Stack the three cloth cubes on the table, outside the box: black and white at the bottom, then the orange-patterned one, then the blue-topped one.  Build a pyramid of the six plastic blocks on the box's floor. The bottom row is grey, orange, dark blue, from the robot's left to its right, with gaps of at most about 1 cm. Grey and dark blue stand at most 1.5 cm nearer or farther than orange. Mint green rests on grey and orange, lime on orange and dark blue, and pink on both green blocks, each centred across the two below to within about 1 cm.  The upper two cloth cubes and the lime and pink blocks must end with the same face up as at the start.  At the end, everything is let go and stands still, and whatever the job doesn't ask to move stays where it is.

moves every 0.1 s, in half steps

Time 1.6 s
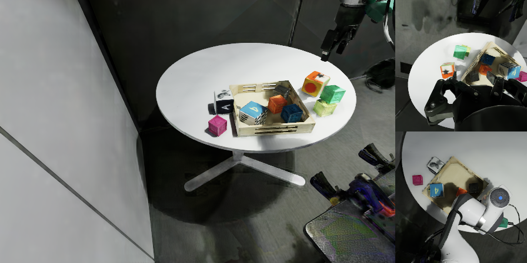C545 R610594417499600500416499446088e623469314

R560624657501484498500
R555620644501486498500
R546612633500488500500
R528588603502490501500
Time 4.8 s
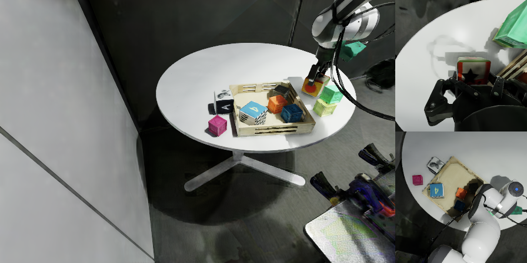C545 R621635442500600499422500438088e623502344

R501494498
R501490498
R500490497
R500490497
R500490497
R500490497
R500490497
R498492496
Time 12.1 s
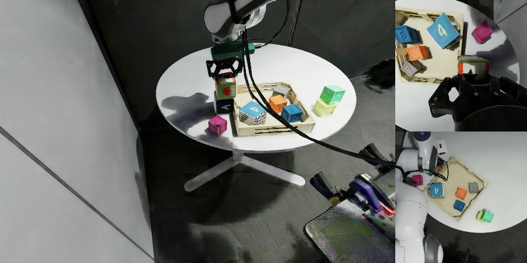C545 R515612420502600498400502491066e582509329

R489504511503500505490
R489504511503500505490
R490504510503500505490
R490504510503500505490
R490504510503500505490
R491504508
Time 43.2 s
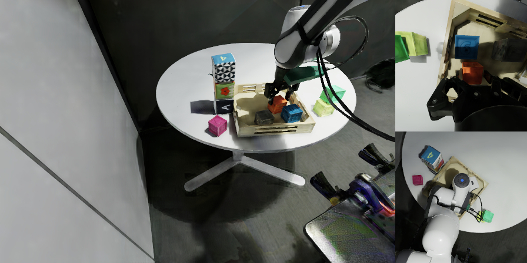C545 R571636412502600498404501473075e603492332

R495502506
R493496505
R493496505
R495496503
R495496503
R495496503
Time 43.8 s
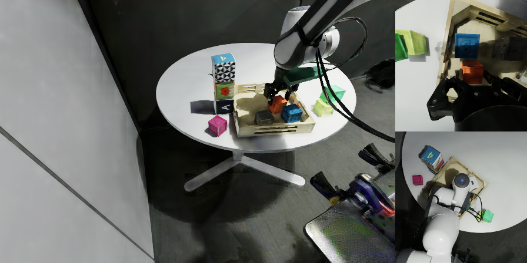C545 R571636412501600499404501473075e603492332

R496496502
R497498498
R499498494
R501498493
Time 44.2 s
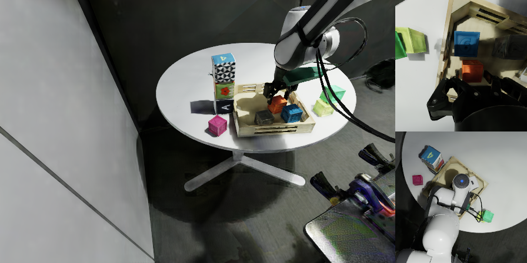C545 R570636413500600500404501473075e603492332

R501498493
R501496496
R501496498
R501496498
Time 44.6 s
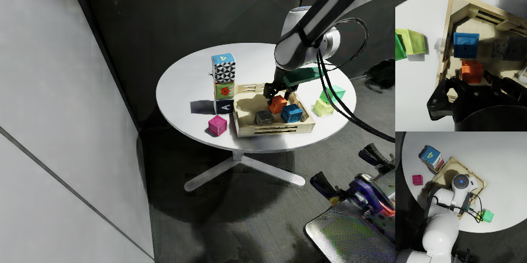C545 R570636412500600500404500473075e603492332

hold
hold
hold
hold
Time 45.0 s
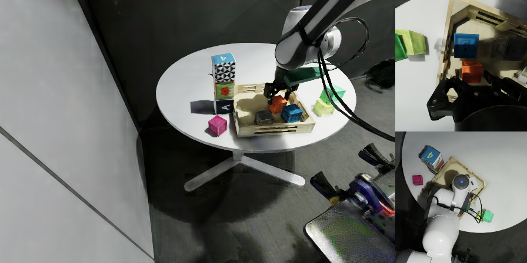C545 R571636412500600500404500473075e603491332

hold
hold
hold
R499500502498500499460
R499500502498500499460
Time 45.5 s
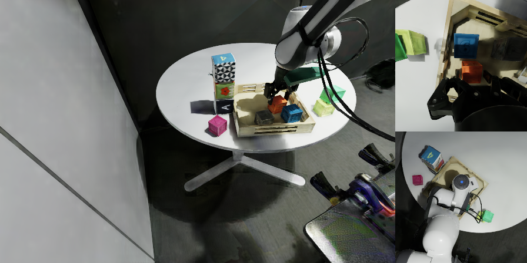C545 R571636412500600500404500473068e604491332

R499500502498500499460
R499500502498500499460
R499500502498500499460
R500502500498500499460
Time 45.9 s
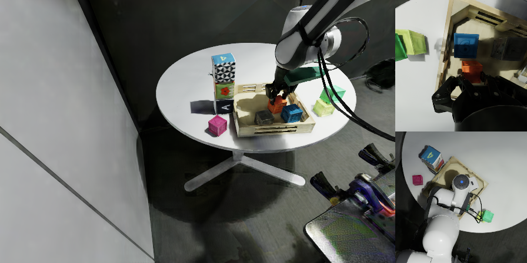C545 R570636412500600500404500473048e604491332

R502484497498500499460
R505466491498500499460
R507416488
R508370483
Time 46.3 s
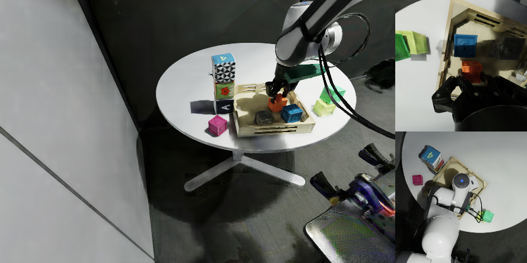C545 R570631412500600499404500473048e605488330

R509334476500514500490
R509316469501530498490
R506356459501558498490
R501404453500578497490
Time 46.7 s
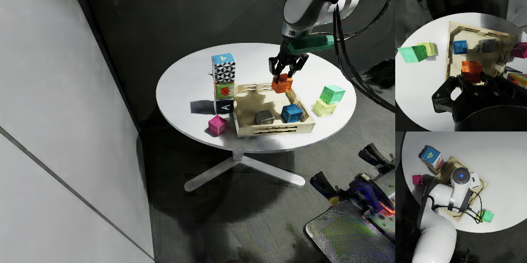C545 R569607411499600500401499488048e608477320

R495462451500592497490
R493504454500598497490
R495526455500600497490
R496532459501602498490
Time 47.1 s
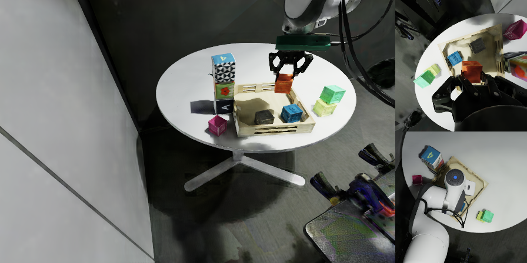C545 R568606404500600498406501534048e607473315

R496532463503602500490
R494532465506602499490
R494534465506602499490
R494538465506602499490
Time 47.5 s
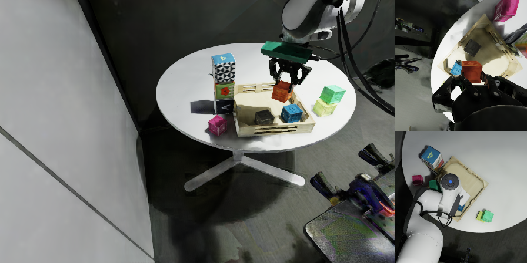C545 R566610397500600497434502575048e604473313

R496540469506594499490
R497542475506586499490
R498542486506566499490
R501540496506548499490
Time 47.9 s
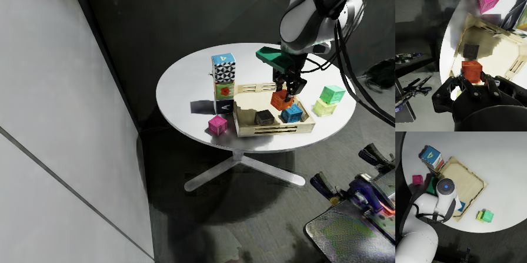C545 R565615392499600497467502594048e601474311

R503530502507530498490
R504520508507518498490
R504510511506512499490
R503506510506508499490
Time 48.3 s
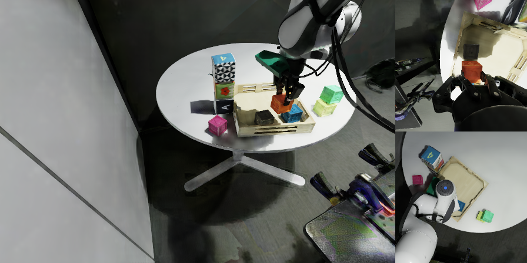C545 R565618391500600497474503597048e600475312

R503504512506508499490
R501504511506506499490
R501506508506504499490
R500506503
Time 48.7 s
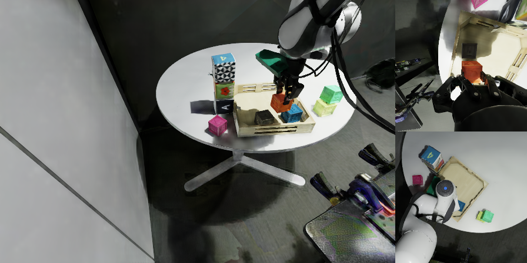C545 R565618393500600499476500597048e599475312

R502506501
hold
hold
hold
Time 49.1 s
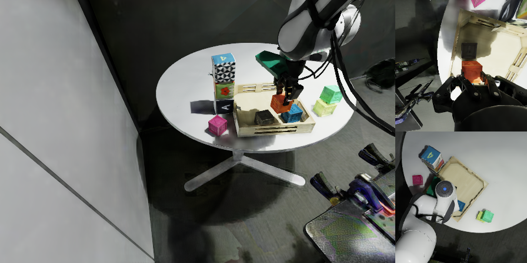C545 R565619393500600500477500597048e598476312

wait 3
R497514500
R499530502
R498548503
R496564505
R493570505
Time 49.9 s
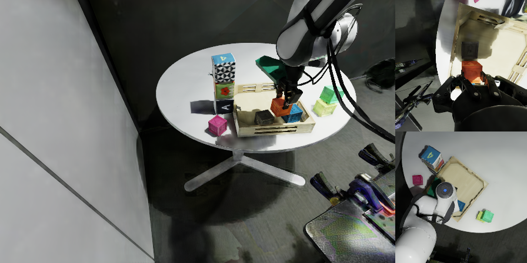C545 R566624393500600501478499598048e596478314

R492572507
R490564510
R490556513
R490542513
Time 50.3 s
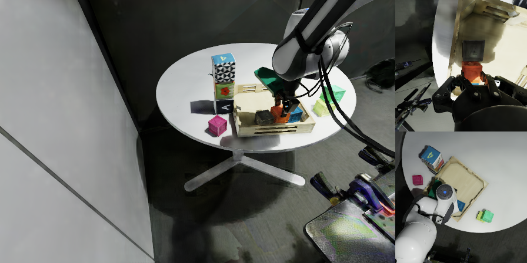C545 R566633392501600501479499598048e593483317

R489530511
R491516508
R493504502
R493500502
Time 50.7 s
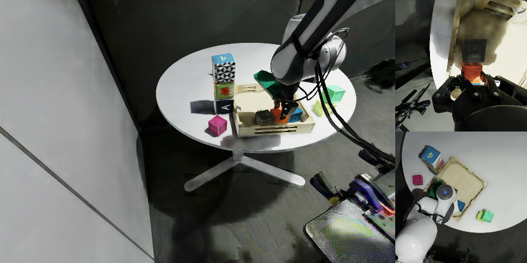C545 R566635392501600501479499598048e592485319

R493500502
R492500501
R492500501
R492500501
R493498502
R495498503
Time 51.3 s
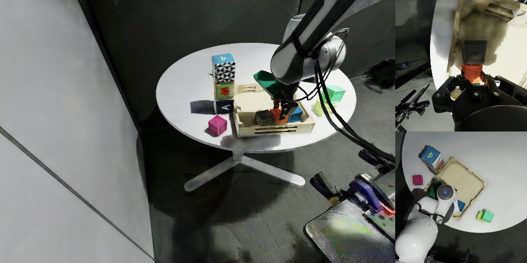C545 R566636392500600500477500597048e593485319

R498498503
hold
hold
hold
hold
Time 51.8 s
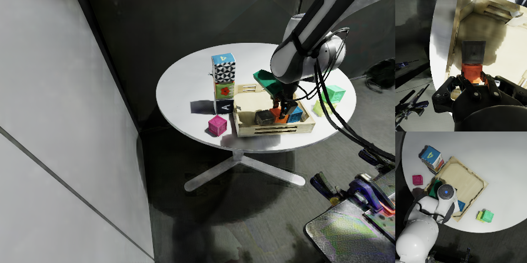C545 R565635393500600501477499597048e593485320

R500500497498502499526
R501498498498502499526
R501498498498502499526
R501498498498502499520
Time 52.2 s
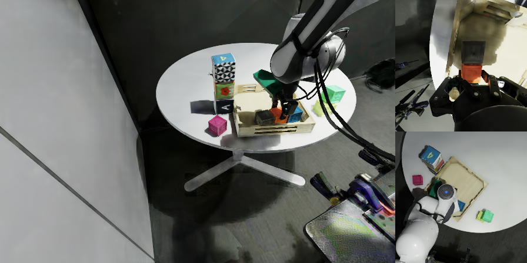C545 R565635393499600501477499597067e593485320

R503480492498502499511
R507462488
R536424493497500500500
R566390496496500502500
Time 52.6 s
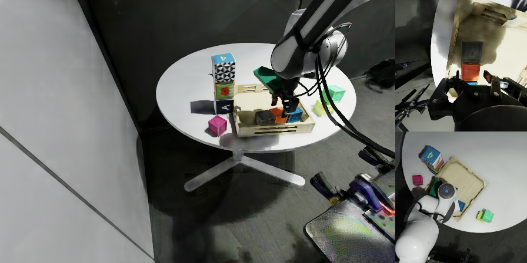C545 R566631394499600500477500597074e596482318

R615386509492498504500
R652396517489494507500
R675422530488492509500
R683446539488492509500
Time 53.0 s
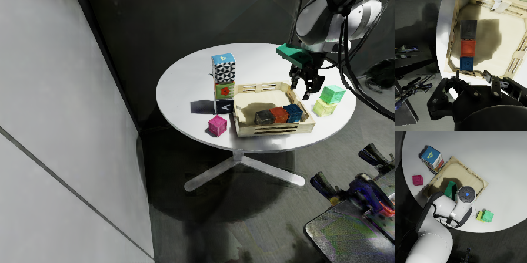C545 R586617399495600495476504597074e607474316

R679466541488492509500
R669476544487492510500
R646482544488492509500
R629486546491494508500
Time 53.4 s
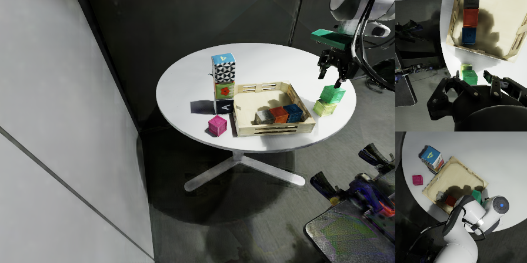C545 R612612406490599489473508596074e618473319

R593496540492494507500
R562504534495496503500
R531510522494496501500
R512514514
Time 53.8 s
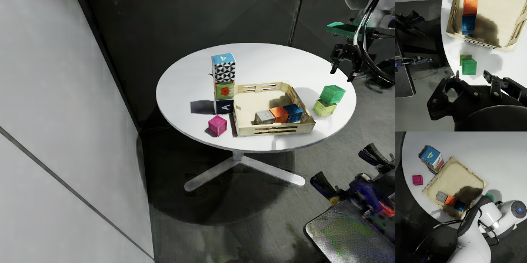C545 R622610410487598487472509596074e622475322

R504512508
R503512505
R505510504
R505508504
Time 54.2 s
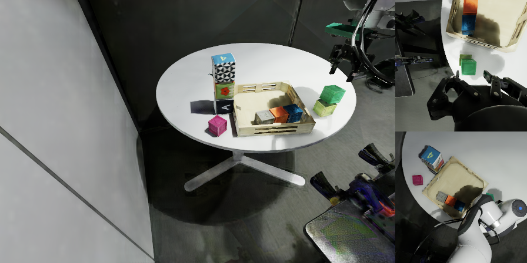C545 R622611410488598486471510595074e621476323

R505508504
R505506504
R504504501
R504500501
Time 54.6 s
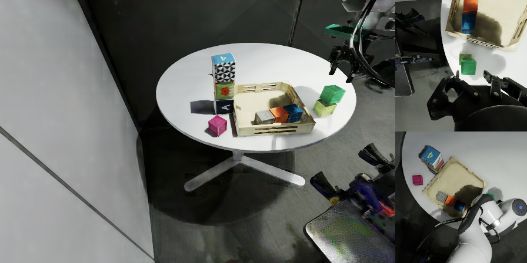C545 R623612411488598485471511595074e621476324

hold
hold
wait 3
R498516496
R495532493
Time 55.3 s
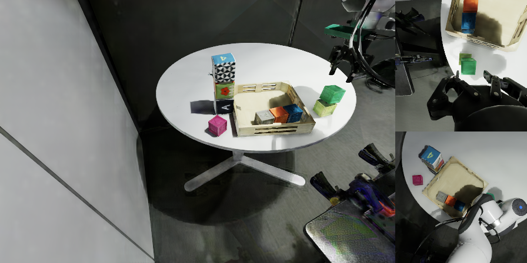C545 R623612411488598485471511595074e621477324

R493550492
R492564494
R491568498
R492566501
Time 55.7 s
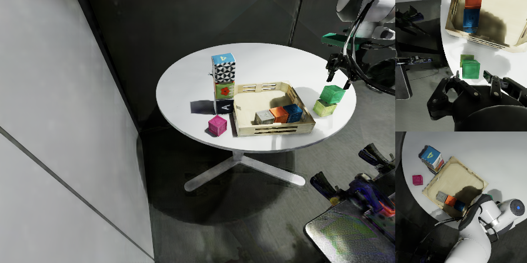C545 R622619409488598483471513595074e619480327

R493552502506500499500
R493538505506500499500
R496518505507500501500
R498502503507500501500
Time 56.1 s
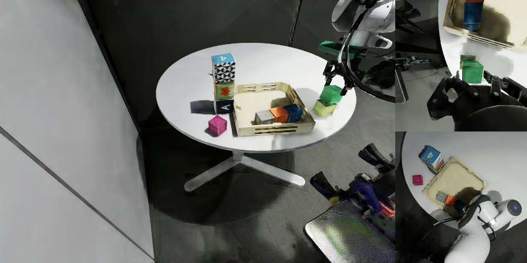C545 R622625408489598483471513595074e618482330

R498498503507502501500
R498498503506502499500
R497498500
R497498500
R497498500
R497498500
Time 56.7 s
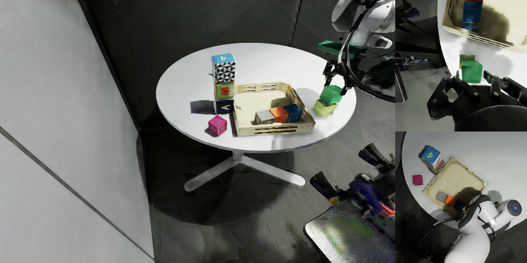C545 R622625409489598484471512595074e618482330

R496498499
R497498495
R498496496
R501494496
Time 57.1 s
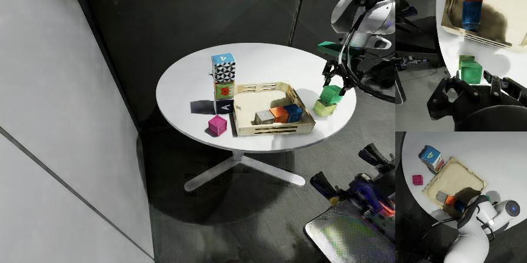C545 R621625409489598486471511595074e618482329

R501494498
R503496500
hold
hold
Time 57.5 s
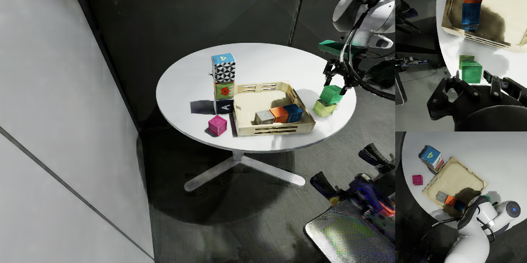C545 R621624408489598486472510595074e619481329

hold
hold
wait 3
R503502500500498500460
R503502500500498500460
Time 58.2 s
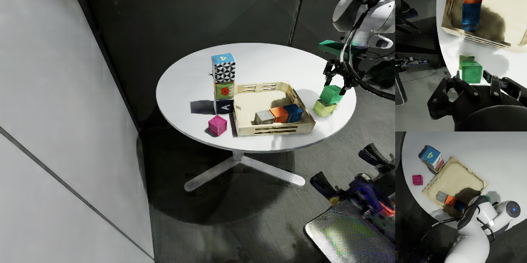C545 R621624408489598486472510595068e619481329

R502502501500498500460
R502502501500498500460
R500502500500498500460
R500502500500500500460
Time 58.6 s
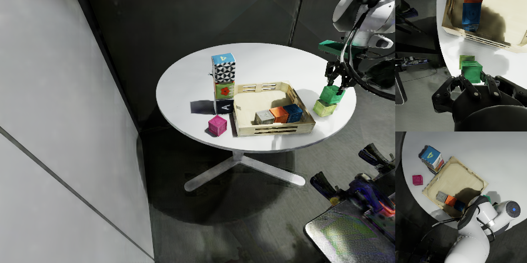C545 R621624408489598486471510595048e619481328

R497484495500500500460
R492468491500500500460
R449450475502500497490
R401436458505502497490
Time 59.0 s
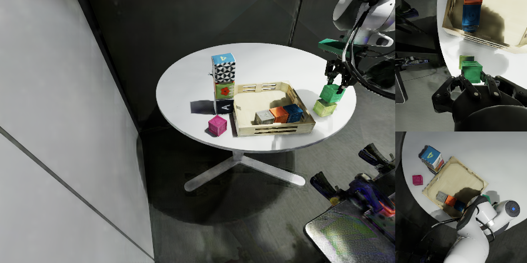C545 R619622408490599487471510595048e618479327

R354438449508504493490
R327446446511506493490
R322460445512506491490
R327472446513508490490
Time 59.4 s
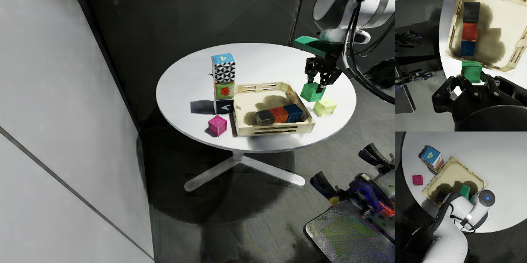C545 R593615401493599491472507596049e611474318

R335480447513508490490
R340486451513508490490
R355492458512508491490
R370496464511508493490
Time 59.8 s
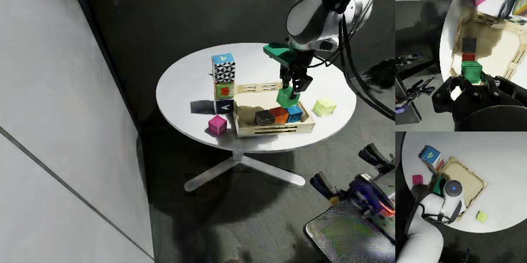C545 R568614393498600497474503597049e603473312

R409506477508508496490
R441512492505506497490
R472514506504506498490
R490512515
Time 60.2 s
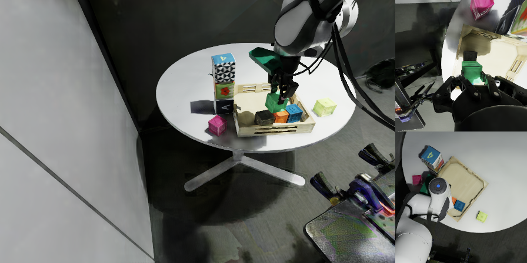C545 R558614389499600499476501597049e600474309

R496508518
R495504516
R496502515
R497502513
